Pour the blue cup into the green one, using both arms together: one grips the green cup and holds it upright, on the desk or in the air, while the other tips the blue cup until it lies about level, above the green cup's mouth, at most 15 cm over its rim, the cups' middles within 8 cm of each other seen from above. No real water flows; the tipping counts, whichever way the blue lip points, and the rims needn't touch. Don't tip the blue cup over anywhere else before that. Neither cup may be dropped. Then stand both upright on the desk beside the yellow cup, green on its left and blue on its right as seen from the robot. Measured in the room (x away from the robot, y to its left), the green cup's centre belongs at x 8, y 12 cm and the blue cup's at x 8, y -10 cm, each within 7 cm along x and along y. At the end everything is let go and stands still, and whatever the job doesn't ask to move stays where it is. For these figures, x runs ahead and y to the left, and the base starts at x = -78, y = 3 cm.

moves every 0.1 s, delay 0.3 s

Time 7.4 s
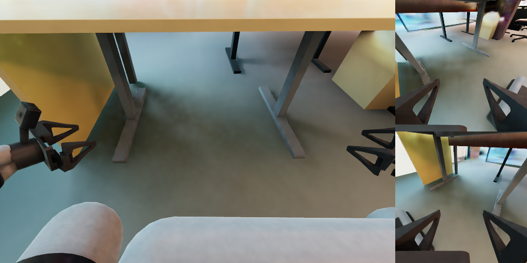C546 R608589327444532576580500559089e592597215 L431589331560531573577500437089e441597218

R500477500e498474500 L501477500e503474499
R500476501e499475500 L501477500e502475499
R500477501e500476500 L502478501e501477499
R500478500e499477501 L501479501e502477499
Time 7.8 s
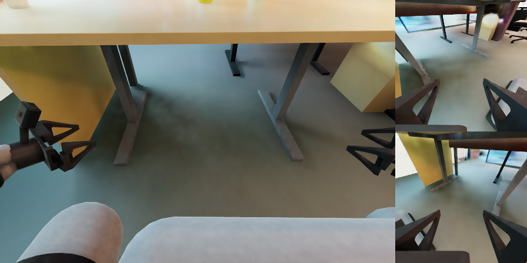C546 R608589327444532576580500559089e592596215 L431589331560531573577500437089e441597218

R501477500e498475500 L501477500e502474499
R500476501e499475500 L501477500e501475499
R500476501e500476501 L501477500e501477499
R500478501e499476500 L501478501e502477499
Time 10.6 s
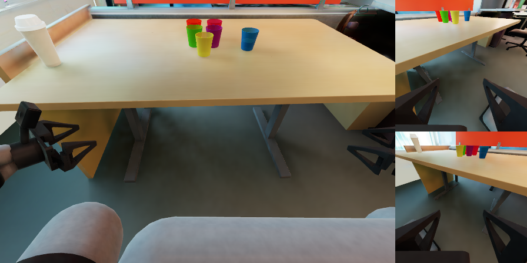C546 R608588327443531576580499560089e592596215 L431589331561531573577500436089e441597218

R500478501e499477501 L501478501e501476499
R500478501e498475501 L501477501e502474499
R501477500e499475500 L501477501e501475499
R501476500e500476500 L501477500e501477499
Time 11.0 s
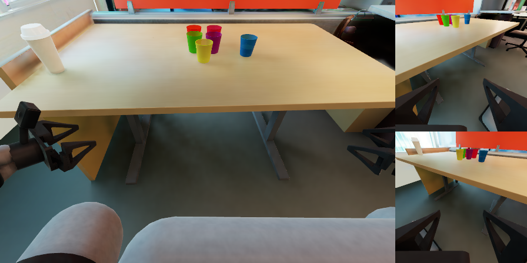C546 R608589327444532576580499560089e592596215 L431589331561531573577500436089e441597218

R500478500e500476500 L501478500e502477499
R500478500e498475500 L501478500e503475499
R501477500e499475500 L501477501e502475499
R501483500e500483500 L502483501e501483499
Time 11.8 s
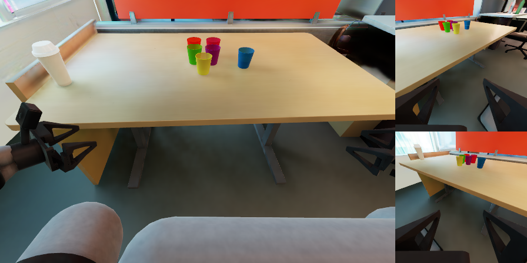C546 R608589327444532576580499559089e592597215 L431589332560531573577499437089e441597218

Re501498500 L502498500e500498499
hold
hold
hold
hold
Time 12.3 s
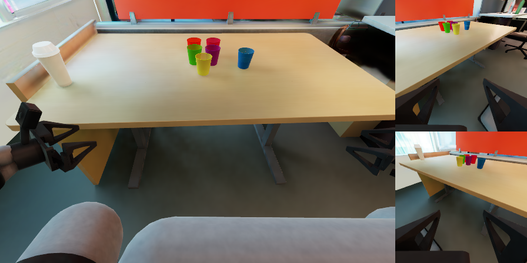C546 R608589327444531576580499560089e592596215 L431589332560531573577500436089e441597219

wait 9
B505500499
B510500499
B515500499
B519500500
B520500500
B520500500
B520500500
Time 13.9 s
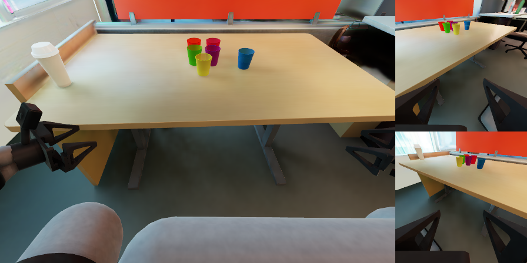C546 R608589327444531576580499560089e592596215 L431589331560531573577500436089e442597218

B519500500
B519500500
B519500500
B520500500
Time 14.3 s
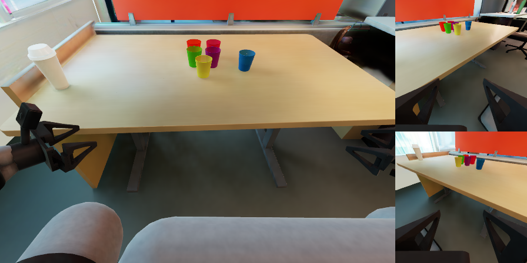C546 R608589327444531576580499560089e592596215 L431589331560531573577500436089e442597218

B520500500
B520500500
B520500500
B520500500
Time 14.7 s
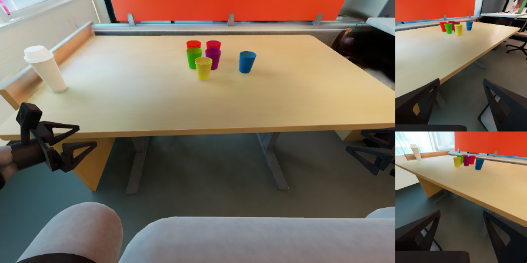C546 R608589327444531576580499560089e592596215 L431589331560531573577500436089e442597218

B519500500
B519500500
B519500500
B519500500
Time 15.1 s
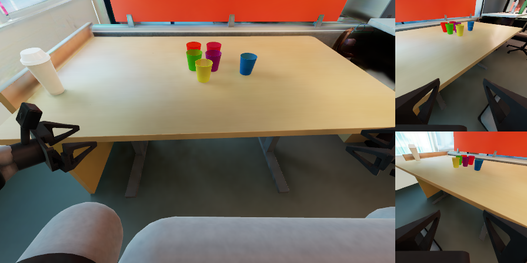C546 R608589327444531576580499560089e592596215 L431589331560531573577500436089e442597218

B520500500
B520500500
B520500500
B520500500
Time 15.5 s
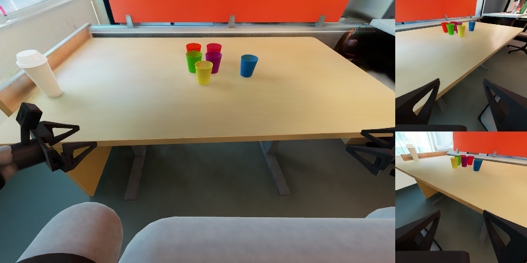C546 R608589327444531576580499560089e592596215 L431589331560531573577500436089e442597218

B520500500
B519500500
B519500500
B519500500
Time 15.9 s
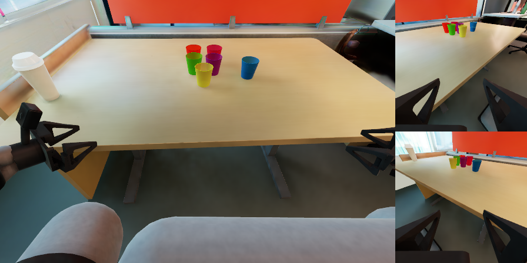C546 R608589327444531576580499560089e592596215 L431589331560531573577500436089e442597218

B520500500
B520500500
B520500500
B520500500
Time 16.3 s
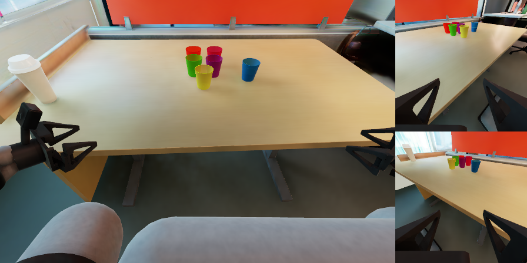C546 R608589327444531576580499560089e592596215 L431589331560531573577500436089e442597218

B519500500
B519500500
B519500500
B520500500
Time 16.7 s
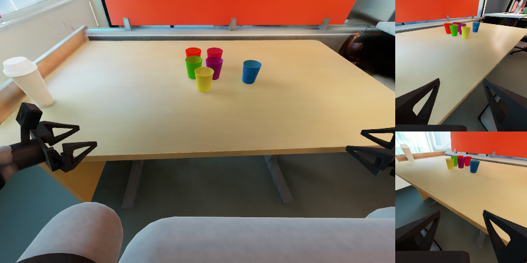C546 R608589327444531576580499560089e592596215 L431589331560531573577500436089e442597218

B520500500
B520500500
B520500500
B520500500
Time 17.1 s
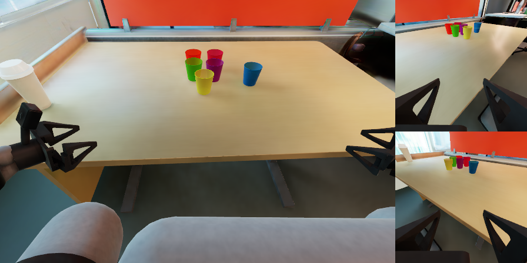C546 R608589327444531576580499560089e592596215 L431589331560531573577500436089e442597218

B520500500
B519500500
B519500500
B519500500
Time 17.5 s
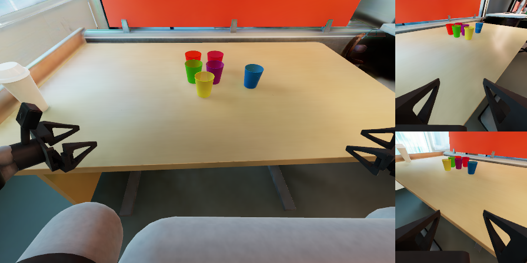C546 R608589327444531576580499560089e592596215 L431589331560531573577500436089e442597218

B519500500
B520500500
B520500500
B520500500
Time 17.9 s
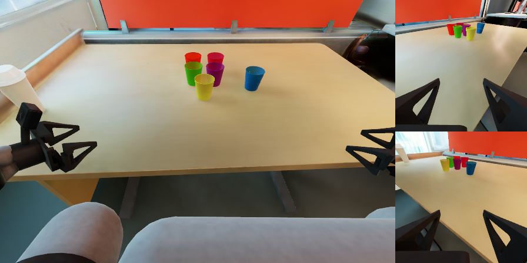C546 R608589327444531576580499560089e592596215 L431589331560531573577500436089e442597218

B520500500
B520500500
B520500500
B519500500
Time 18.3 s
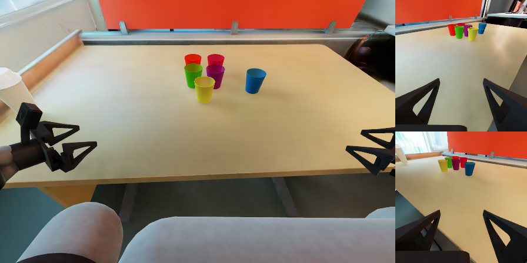C546 R608589327444531576580499560089e592596215 L431589331560531573577500436089e442597218

B519500500
B519500500
B519500500
B520500500
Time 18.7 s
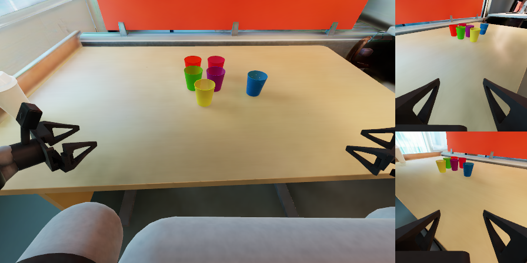C546 R608589327444531576580499560089e592596215 L431589331560531573577500436089e442597218

B520500500
B520500500
B520500500
B520500500
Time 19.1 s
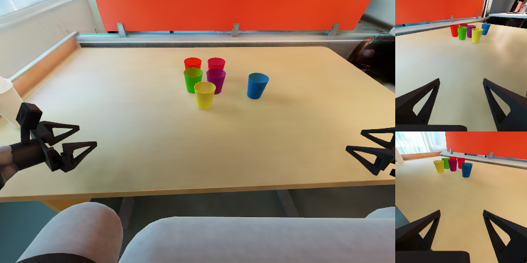C546 R608589327444531576580499560089e592596215 L431589331560531573577500436089e442597218

B515500500
B510500500
hold
hold
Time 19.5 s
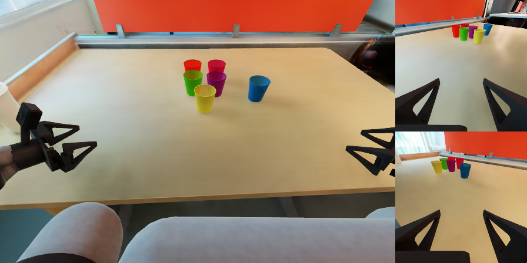C546 R608589327444531576580499560089e592596214 L431589331560531573577500436089e442597217

hold
hold
R495499508 L505499507
R490499515 L510500513500501499500
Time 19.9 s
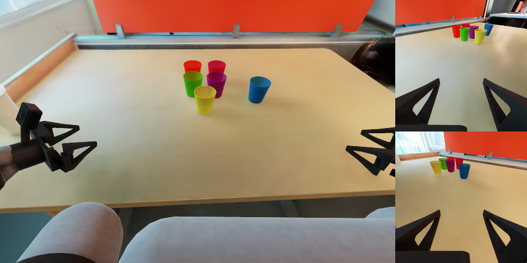C546 R608589327444531576580499560089e592596215 L431589331560531573577500436089e441597219

R485498525500499501500 L517499521501503499500
R482497531 L520498526501503500500
R482497531 L520498527501503500500
R483496530502500499500 L520497527501503500500
R482497532 L520498528501503500500
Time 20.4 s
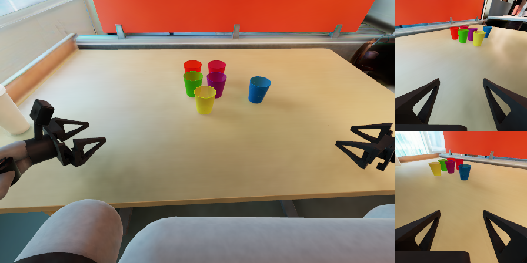C546 R603590336442530576580501560089e595597219 L438590338564529571575499434089e439597222

R482498532 L520498529501503500500
R483496532501500500500 L519498530501503501500
R484496531 L518498531501503501500
R485497531501500500500 L519497531501503500500
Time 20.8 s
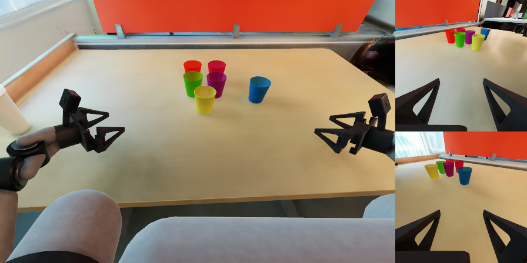C546 R595591348441529576579500561089e598597228 L448590349568527568571499429089e436597231

R494497519 L509496519
R494496519e510492514 L510497519501501501500e489490516
R491498524e510491519 L514499525501501501500e489489522
R484497528 L521499530501503500500
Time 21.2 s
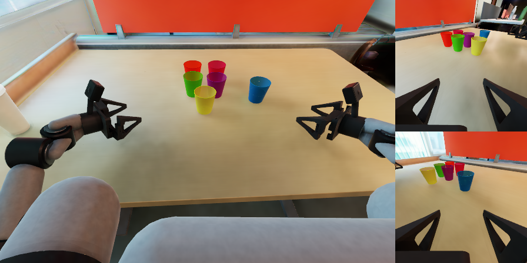C546 R587591358439528575578501563089e602596237 L457590359572525564567498426089e432595240

R493493518 L509494520
R496494517502500499500 L509495520502501501500
R492497521 L514498526501502500500
R487498525 L521499531501503499500
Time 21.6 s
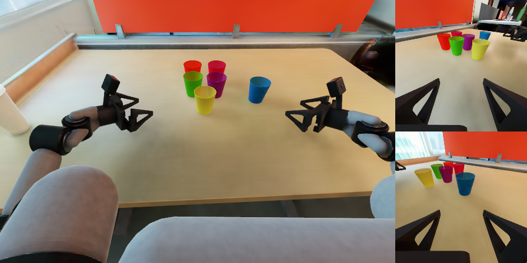C546 R583591366439527575578501563089e604594243 L464591367574524562565498424089e430593249

R494493517 L508493521
R497493514 L510493520502501500500
R496497515502501501500 L515498526501502500500
R492497518 L522498531501503499500
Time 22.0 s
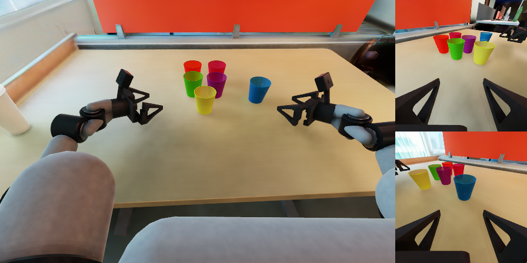C546 R578592373439528574577501563089e605593250 L471591376577524559561499421089e430591258

R496496512 L511492521
R499494507 L509492518502501499500
R501496505 L511497518501502499500
R501497504 L514499519
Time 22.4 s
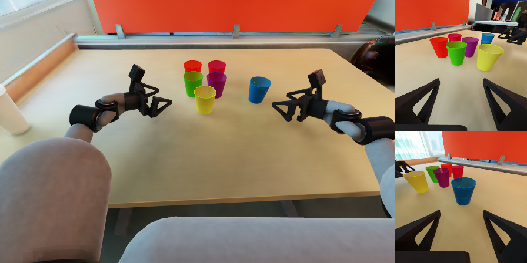C546 R576592378439526575577501563089e604592254 L477592384579523557559499419089e432589267

R501497504 L511495516502502499500
R501497503 L508495513
R501497503 L506498509
R501498503 L506498507
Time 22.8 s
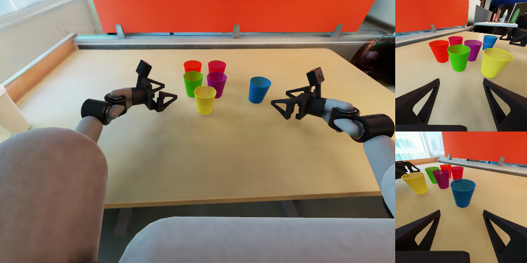C546 R576592379439526575578501563089e604592255 L481592391580521556558499418089e435588273

R501498503 L505498507
R501498501 L504499507500501500500
R501498501 L504499507
R501498501 L504498507
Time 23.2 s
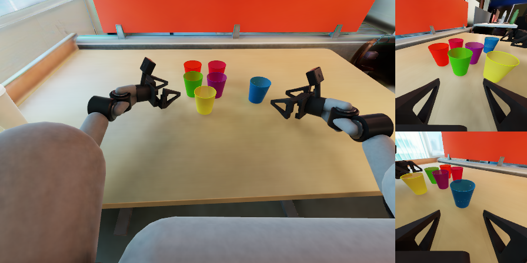C546 R576592380439526575578500563089e604592255 L484592394581521556557499418089e437587276

R500498500 L505497505
L502498503
hold
hold
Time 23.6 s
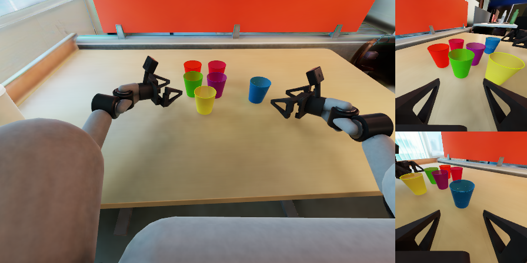C546 R576591380440526575578500562089e604592255 L485592396581521555556499417089e438586278

hold
hold
hold
hold
hold
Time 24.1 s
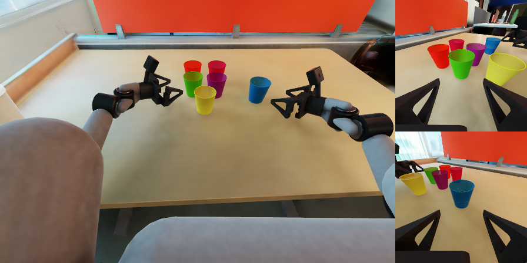C546 R576591380440526575578500562089e604592256 L485592396581521555556499417089e439586279

R497501504 L504501503500501500500
R494503508 L508503505
R487506516 L516505510
R484507522500499499500 L520505514501501500500
R479506526 L525504517
R479502529 L526503519
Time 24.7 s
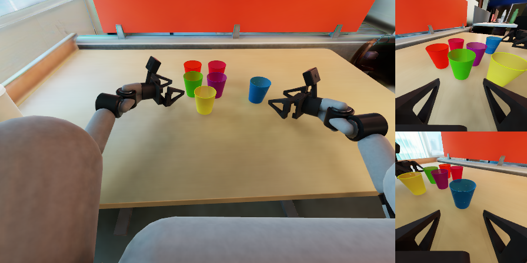C546 R574594383440526575578500562089e603592259 L488594398582521554555499417089e441586282

R479498528 L525500518
R480496526 L523497517
R486493520 L516496514
R489494514 L512495510
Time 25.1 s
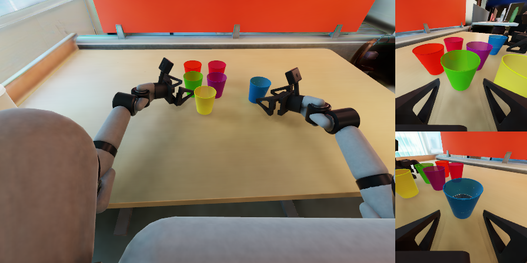C546 R565598393439528574578501563089e599591267 L499597404582521553554499416089e448585288

R495495507501500500495 L505497505501499499495
R498497502501500500495 L501499502500499500495
R500498501501500500490 L499501501500499500490
R500499500500500500490 L498501501499499500490
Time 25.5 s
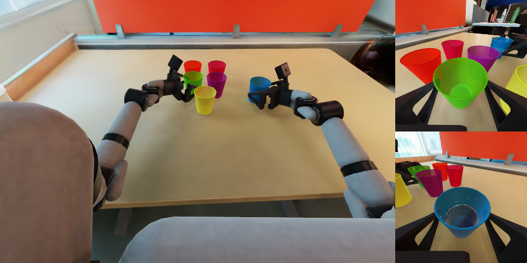C546 R561597399439527575578500563088e596590273 L504596408583520553554500416088e452583292

R500499500500500500490 L498501501499499500490
R500499500500500500490 L499500501500499500490
R500499500500500500490 L499499501500499500490
R500500500500500500490 L499500500500500500490
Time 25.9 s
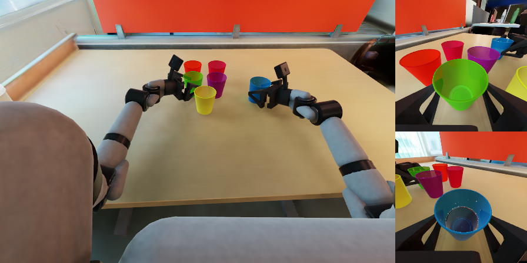C546 R561597399439526575578500563073e596590274 L504596408583520553554500416073e452583292

R500500500500500500495 L500499500500500500495
R500499500500500500495 L499499500500500500495
R500488500500500500495 L500491500500500500495
R500476500500500500505 L500483500500500500505
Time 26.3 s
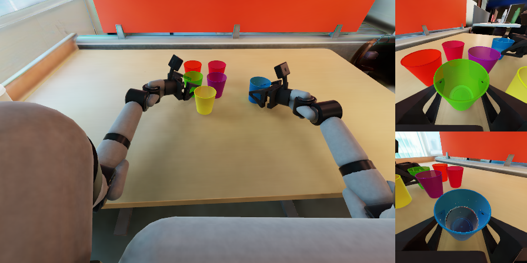C546 R561597399439526575578500563068e596590274 L504596408582520553555500416069e452583292

R500458500 L499468500
R501439502 L498457501
R501440503503500500500 L497459502
R499452501 L495467502
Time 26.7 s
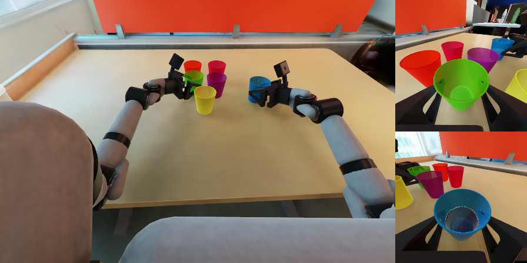C546 R561593398439528574578502563068e596588275 L505592408582521553554499416069e452582292

R500477499 L495483501
R500490499 L496491501
R501495500 L496495501
R500495500 L496496501
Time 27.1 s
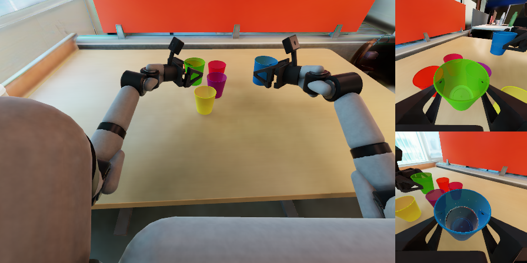C546 R561576399440527575578500563068e598584278 L505581408583520553554500416069e450580294

R500495500 L496496501
R500494499 L496496501
R501495500 L496496500
R501495500 L498497500
R500496500 L500497500
R500497500 L500498500
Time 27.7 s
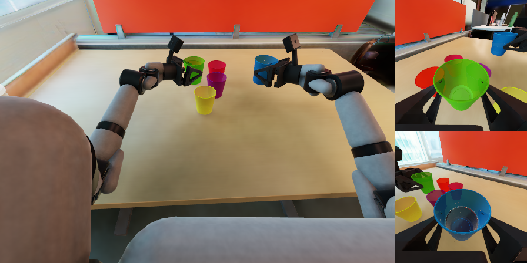C546 R561576399440527575578501563068e598584278 L504581408582520553554500416069e450580294

R500498500
R499498500
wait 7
R488492498 L496499492
R476485497 L492499484500499500500
R466479496 L487502480
R463479496 L486509479498498501500
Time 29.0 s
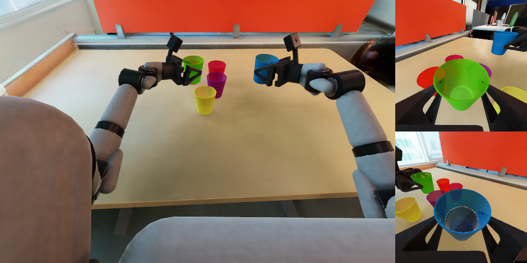C546 R561575399441527576579500562068e598584279 L504579407582520553554501416069e448580292

R465481497500499500500 L486508480498498501500
R476486498 L491505486
R476485498 L491505486
R471486497 L489505483498499500500
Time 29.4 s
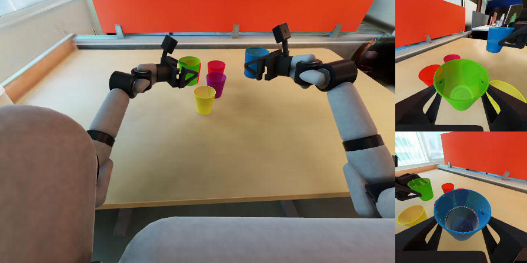C546 R548568398440527575578500562068e595584282 L499578400581520555556501417069e444584286

R462483495500498501500 L488504480
R474485497 L491506486499498500500
R476487498 L492506486
R471489498 L491505483
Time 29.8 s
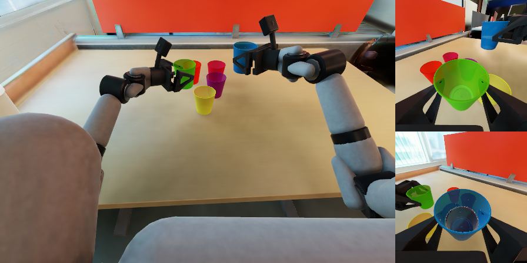C546 R537563397439527575578500563068e590583287 L496578393581520555556500417069e440586281

R462485496 L489504481
R474486498 L492506487498499501500
R475488498 L493506487
R470492498 L492504485
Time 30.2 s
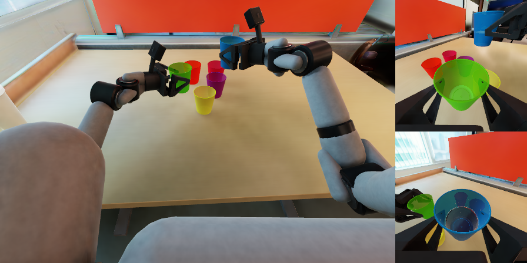C546 R525559396438527574577501564068e585582291 L492578388580519556557501418069e437588275

R462489496500499500500 L490503483499498500500
R474490498 L494506488
R476495499501500500500 L496506490
R470501499500500499500 L494504490
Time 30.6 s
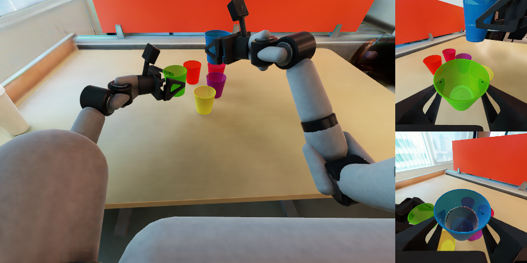C546 R513554394438526574576501564068e578581295 L489578382579520557559500419069e435590270

R461500496500499499500 L494502488
R474495498 L496504492
R476496499506498494500 L499504496
R475499500509497489500 L500503498
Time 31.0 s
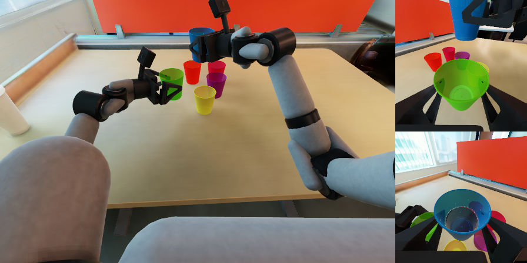C546 R502554393437527573576500565068e572580297 L486578379579520558560500420069e434591266

R478500499508497491500 L500502498
R491500501509497490500 L500502498
R497501502511496487500 L499503499
R498503501513495484500
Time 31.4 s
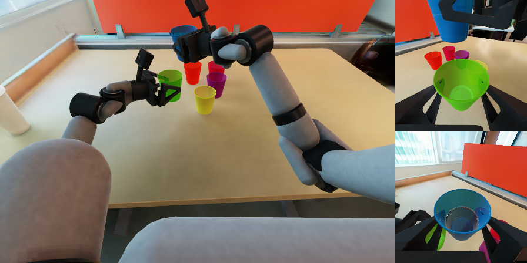C546 R491552391436525573572487568068e570576300 L486579378579520558560500420069e434591265

R500500501514495485500
R502501500513495484500
R502502500513495484500
R500501499513495484500
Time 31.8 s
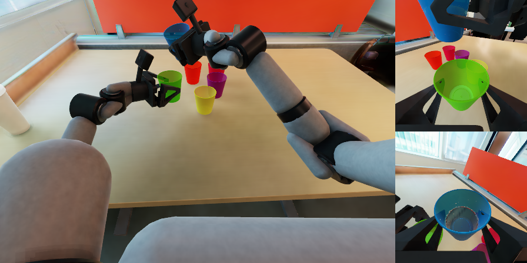C546 R490551391436525573563463568068e576570301 L486579378579521558560500420069e434591264

R500501499513495485500
R500500498513495485500 Le495495499
R501500498513495484500 Le495495499
R500501498513495484500
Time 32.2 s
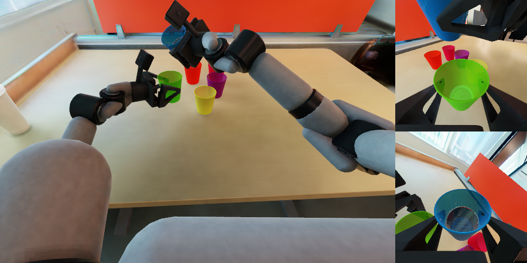C546 R489552390436525573548439563068e582563301 L486580378579521558559500420069e433591264

R499500498514495484500
R500500498514496484500 L501498501
R500500497513496484500
R500499497513495485500
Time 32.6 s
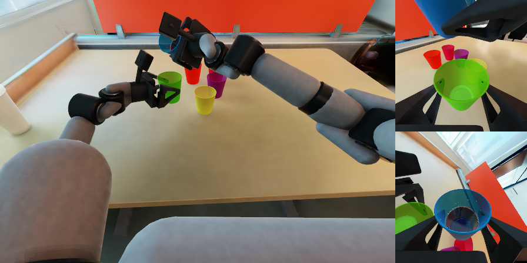C546 R487552388436525573528420553068e586555301 L486580377579521558559499419069e433591264

R499500497513495485500
R500501498513495484500
R500501498514495484500
R500499499514496484500
